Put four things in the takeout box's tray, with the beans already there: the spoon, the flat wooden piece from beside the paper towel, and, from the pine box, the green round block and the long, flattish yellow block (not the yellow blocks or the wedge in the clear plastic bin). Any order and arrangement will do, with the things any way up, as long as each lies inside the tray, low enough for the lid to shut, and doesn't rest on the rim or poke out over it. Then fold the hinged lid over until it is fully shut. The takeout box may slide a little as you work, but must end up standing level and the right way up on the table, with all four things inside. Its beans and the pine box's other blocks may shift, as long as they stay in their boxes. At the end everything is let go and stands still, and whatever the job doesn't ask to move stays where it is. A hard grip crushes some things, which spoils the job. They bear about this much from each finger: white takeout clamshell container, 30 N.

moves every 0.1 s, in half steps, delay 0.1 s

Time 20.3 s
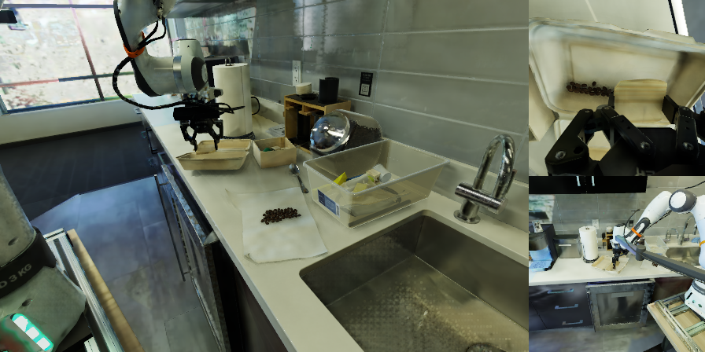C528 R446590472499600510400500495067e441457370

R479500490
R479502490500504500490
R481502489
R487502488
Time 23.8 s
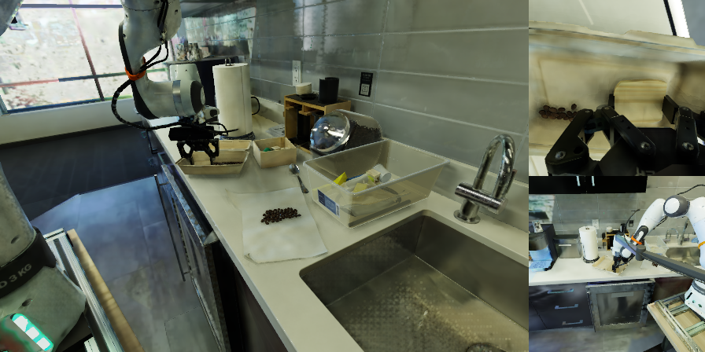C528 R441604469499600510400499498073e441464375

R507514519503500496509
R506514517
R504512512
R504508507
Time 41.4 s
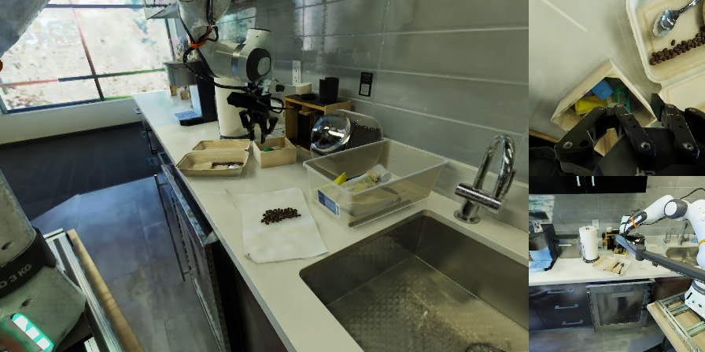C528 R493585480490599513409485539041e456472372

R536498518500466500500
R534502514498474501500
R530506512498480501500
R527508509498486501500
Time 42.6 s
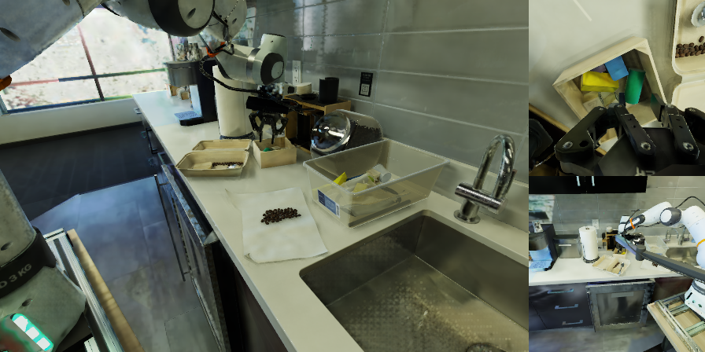C528 R499589485488598513403485520041e459483375

R510494493
R508494494
R504496496
R502500499
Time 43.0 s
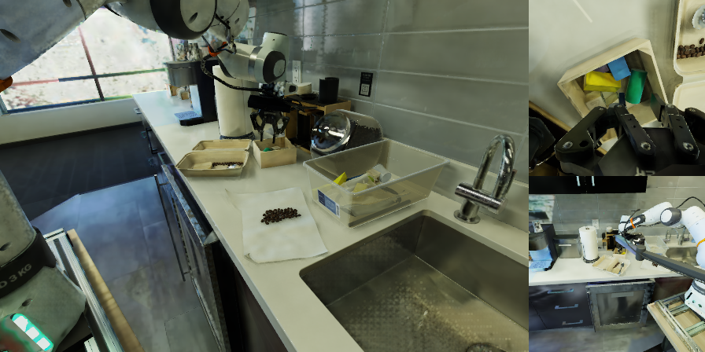C528 R501588484487599511403485519041e460484375

hold
R496502502
hold
hold
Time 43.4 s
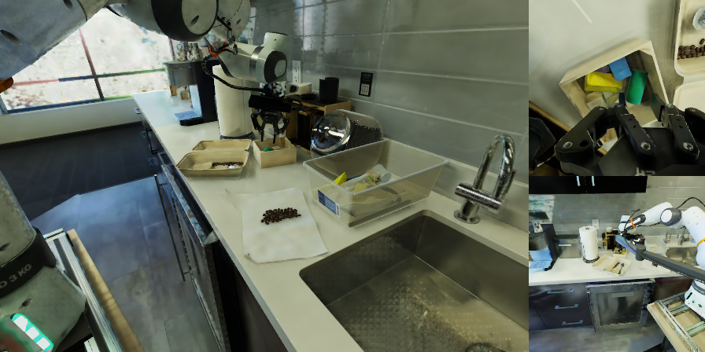C528 R501588484487598511403485519041e460484375

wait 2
R499508512497510504500
R497516521496520504500
R494530528495528507491
R490542530494534510491
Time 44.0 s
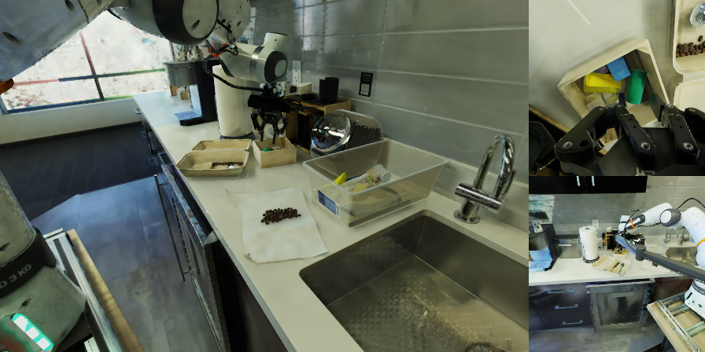C528 R500590485486598510405483528035e460488376

R488552521496526509494
R487558515496516506500
R492542511498508505500
R496524509499506503500
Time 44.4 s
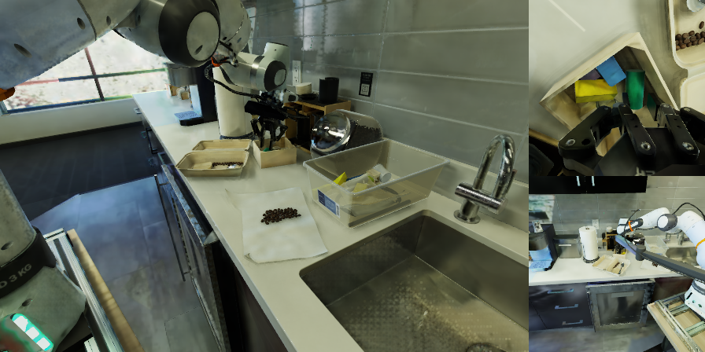C528 R498597487484598509408482535032e459494378

R499506507
R499496507
R498504505
R496516504
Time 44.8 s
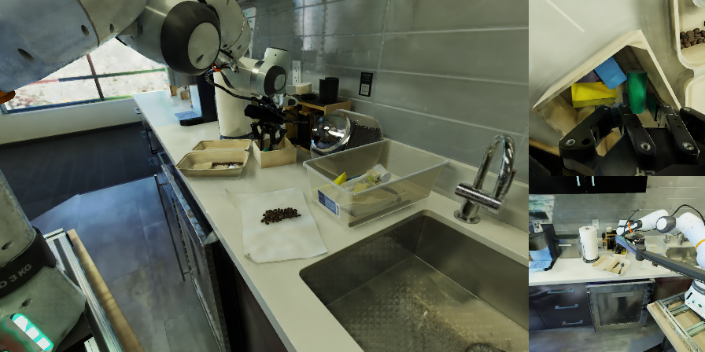C528 R498598487484598509409481536032e459496379

R494528505
R492534506
R495528507
R497516508
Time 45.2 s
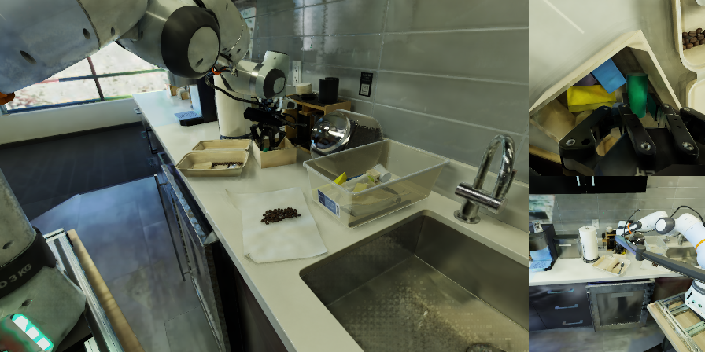C528 R497602487483598508409481536032e458498380

R502508508503502501468
R504502507503502501468
R503500505503502501471
R500500504503502501472
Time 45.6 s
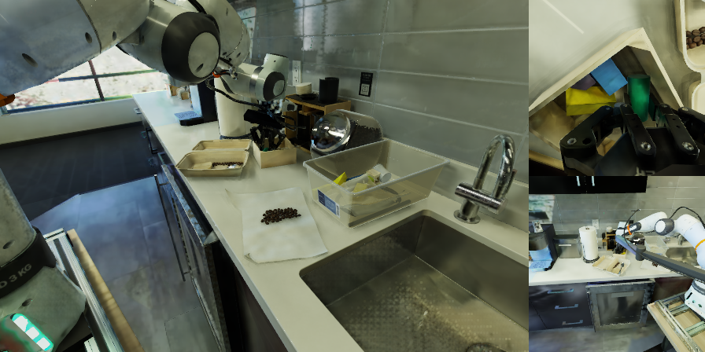C528 R497602488483598509409481537029e458500380

R499502503502500499472
hold
hold
hold
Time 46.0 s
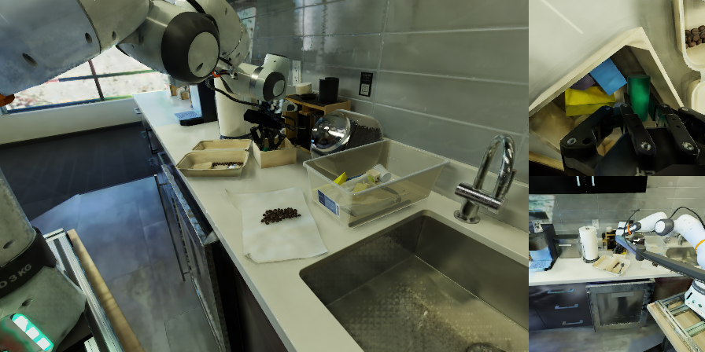C528 R497603488483598509409481537029e458500380

hold
R504480496
R504460489498498501490
R510420484
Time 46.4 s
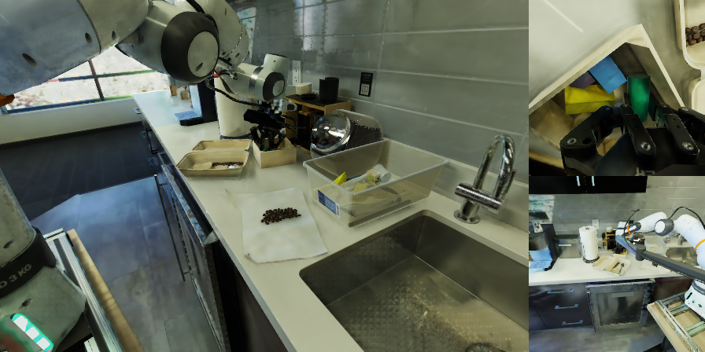C528 R498601489484598510409481537029e458498380

R515384477
R516356470
R514342462496498504490
R481376449491506500490
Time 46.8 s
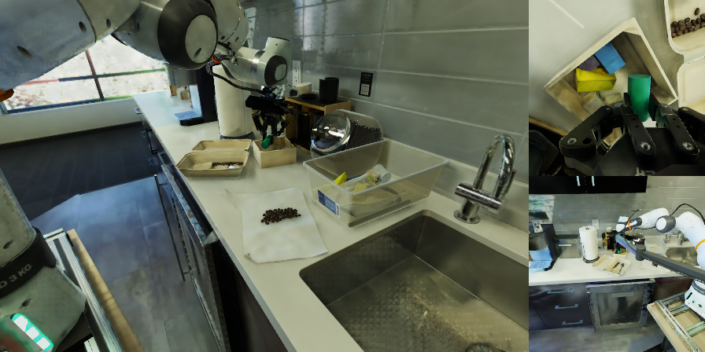C528 R502585490485598512409482538029e457491379

R448416441487514497490
R415470433483522493490
R399504432482526491490
R396524431482528487490
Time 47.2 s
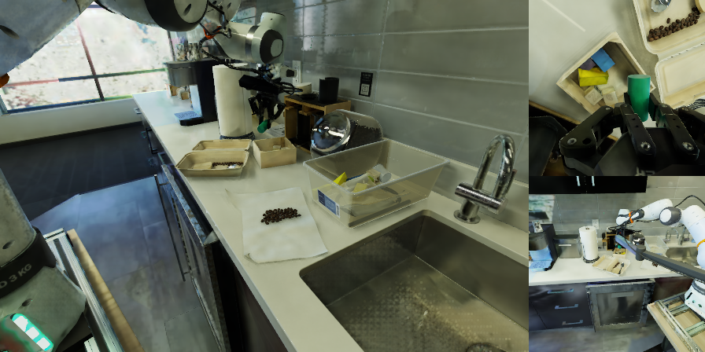C528 R495576487487599510412484545028e455479376

R424520437487522487490
R430516436487522487490
R430514436487524484490
R423516436487526482490
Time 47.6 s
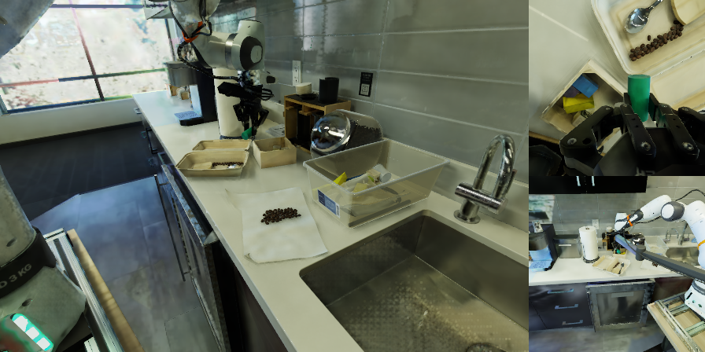C528 R481581482492600506419491558028e448470376

R434510444487520484490
R433512446487520484490
R438512448489522483490
R444514450489522483490
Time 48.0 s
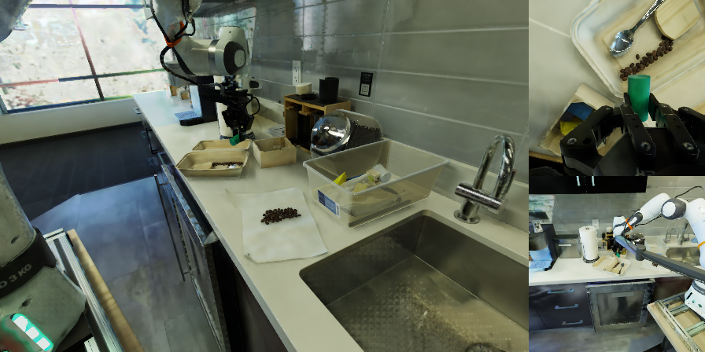C528 R473584479497600502425497566028e443466376

R447512453490518485490
R459506458492514488490
R473506464495508489490
R484508468496506491490
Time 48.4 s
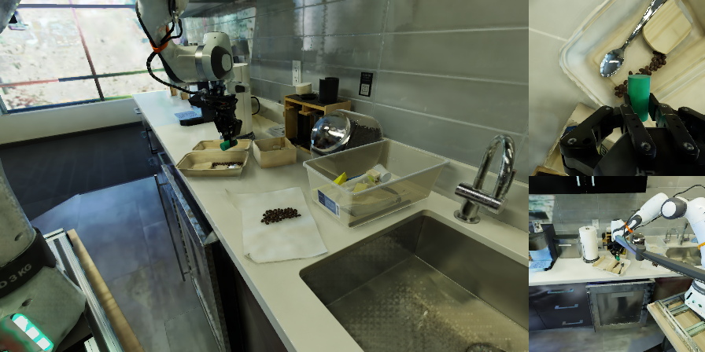C528 R465587476501600498431502572028e439464377

R489510470496502493490
R488512472496502493490
R487512473496500493490
R486514476496500493490
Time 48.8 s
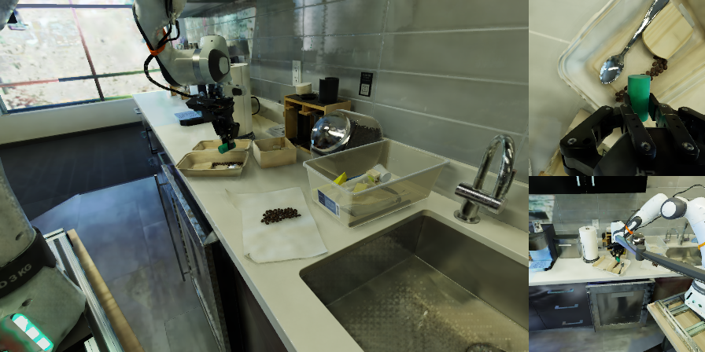C528 R465590475502600497432503573028e438464377

R485514479497500495490
R486512480499500494490
R491508482
R494504483497500495490
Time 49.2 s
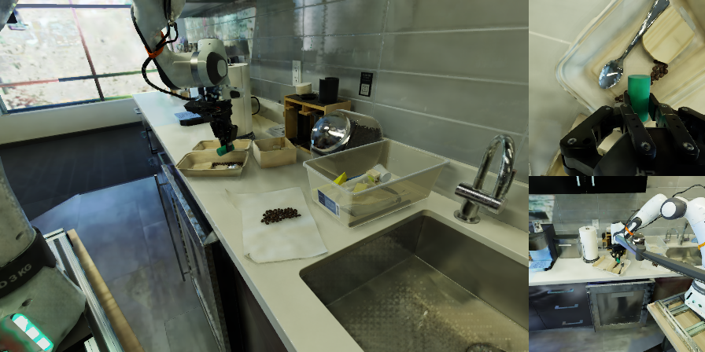C528 R463591474503600498432504573028e437464377

R494502483
R495500485
R495500485
R493500486
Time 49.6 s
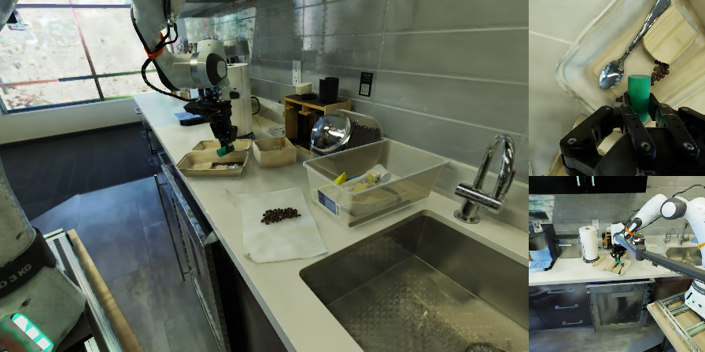C528 R464592473504600497432505573028e437464377

R492498488
R494494492
R496492496
R496492497
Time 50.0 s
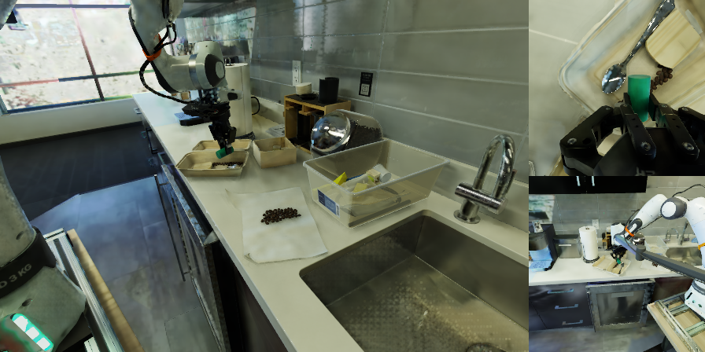C528 R463592472505600496432507573028e437463377

R497496499
hold
hold
hold
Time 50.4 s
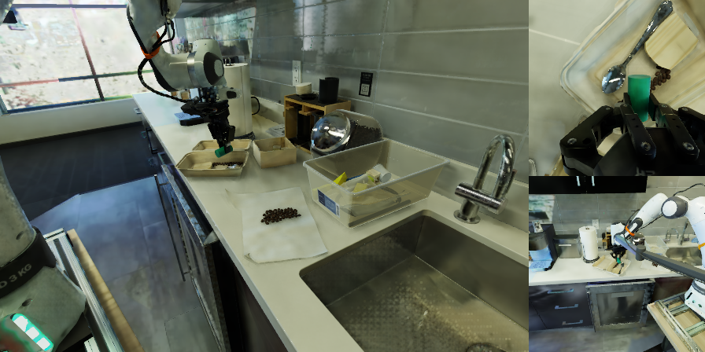C528 R462591472505600496432507573028e436463376

R503502501
R504502503
hold
hold
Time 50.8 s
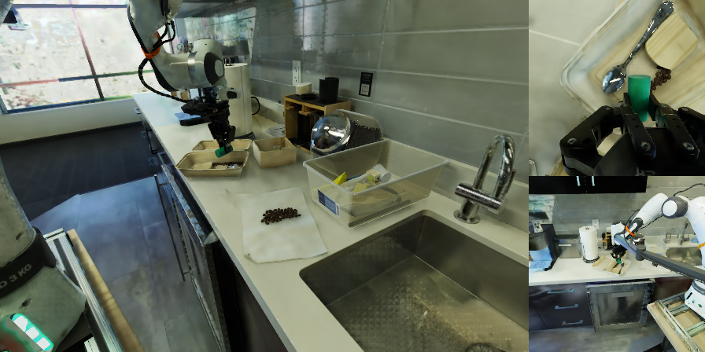C528 R463591472505600496432506573028e437463377

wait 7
R502520504
R504536507502498499490
R504552507
R503562505
R504556504
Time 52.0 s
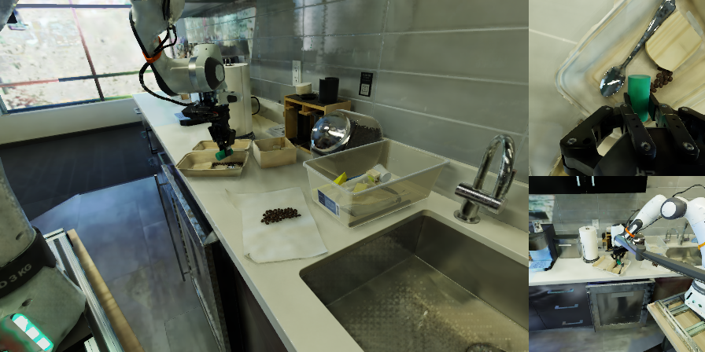C528 R462597472505600497432505573028e438465378

R507546505
R511528508
R512512510
R512506510501502497516
